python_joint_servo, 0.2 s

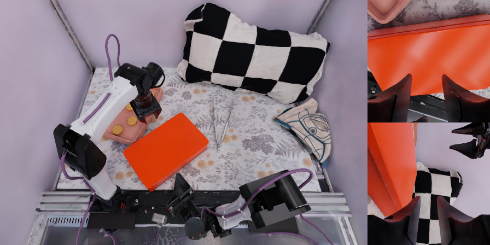R joints 107 107 33 62 71 -79, 68 48 131, 80 59 -6, 4 5 100, 26. L joints -28 99 99 -82 -11 -58, 287 159 196, 22 12 -97, 52 -86 1, 40. Camera -123 11 857, 51 2 -86, 1 -100 -2
right.servo_j([1.865, 1.864, 0.575, 1.076, 1.230, -1.382])
right.gripper.move(0.026)
left.servo_j([-0.482, 1.731, 1.724, -1.430, -0.186, -1.018])
left.gripper.move(0.040)

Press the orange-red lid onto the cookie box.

finish()
